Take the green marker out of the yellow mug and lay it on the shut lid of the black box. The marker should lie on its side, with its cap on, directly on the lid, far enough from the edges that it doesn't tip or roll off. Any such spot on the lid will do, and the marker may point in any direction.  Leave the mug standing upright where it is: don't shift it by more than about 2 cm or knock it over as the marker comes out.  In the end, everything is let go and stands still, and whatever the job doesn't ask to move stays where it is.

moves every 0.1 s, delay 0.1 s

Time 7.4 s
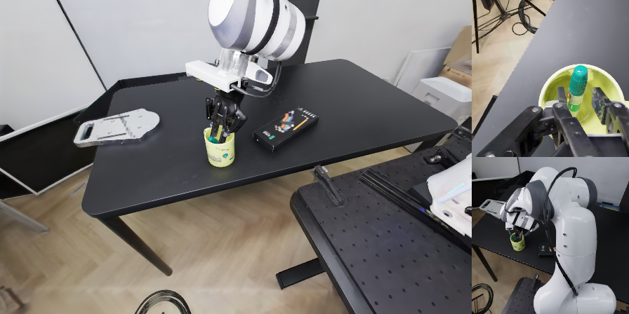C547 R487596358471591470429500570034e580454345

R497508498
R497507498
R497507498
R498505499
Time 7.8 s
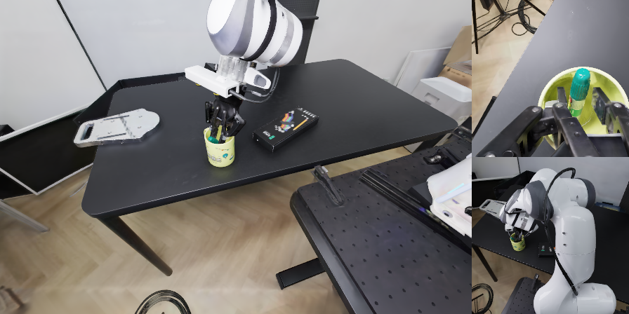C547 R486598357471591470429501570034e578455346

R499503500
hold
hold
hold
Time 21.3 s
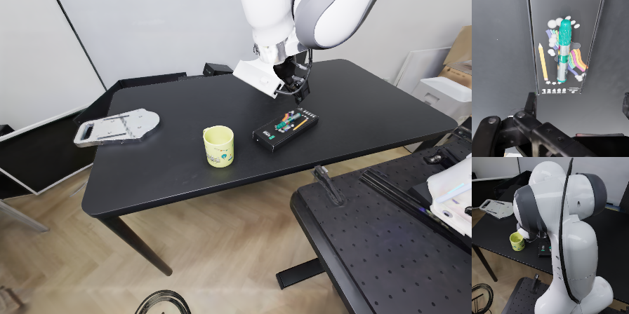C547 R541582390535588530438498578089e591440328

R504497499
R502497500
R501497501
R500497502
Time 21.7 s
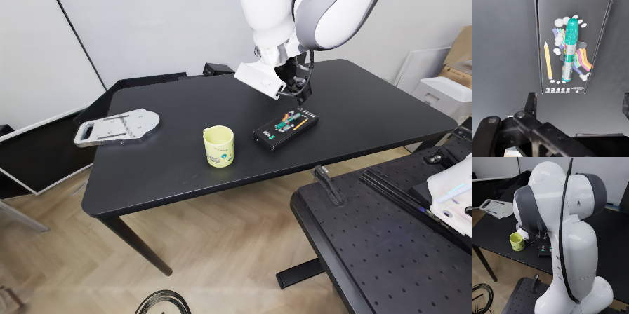C547 R542582389537588530437500578089e591440328

R500497503
R499498503
R499499502
hold
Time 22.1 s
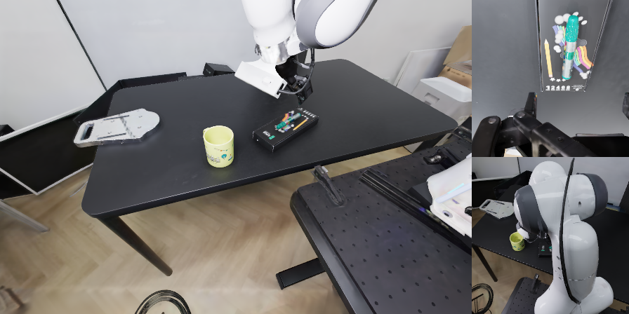C547 R543582389537588530437500578089e592440328

hold
hold
hold
hold
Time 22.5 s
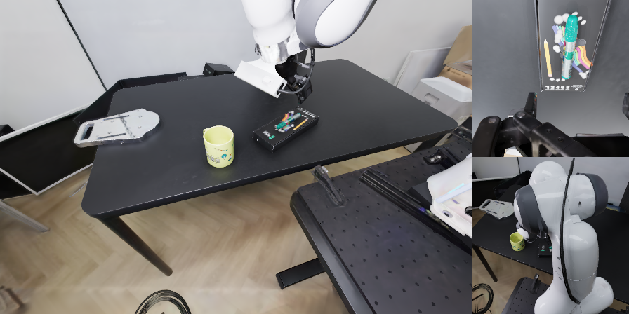C547 R543581390537588530437500578089e592440328

hold
hold
hold
hold
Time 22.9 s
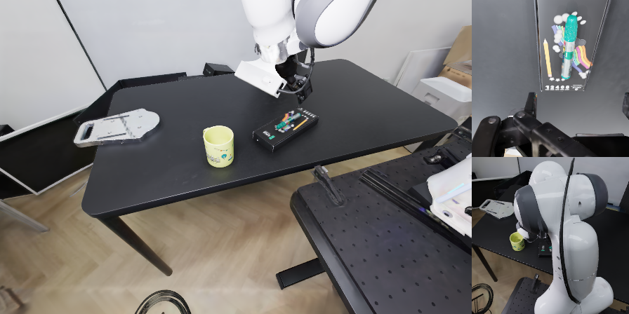C547 R542581390537588530437500578089e592440328

hold
hold
hold
hold
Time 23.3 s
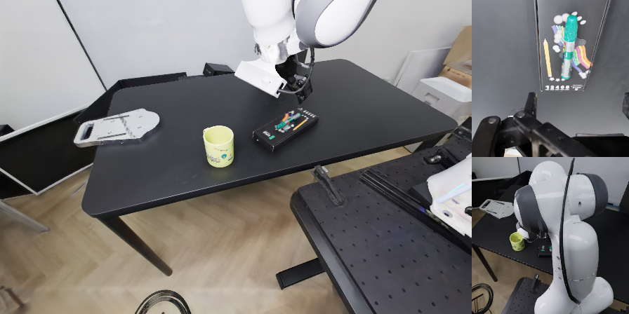C547 R542581390537588530437500578089e592440328

done
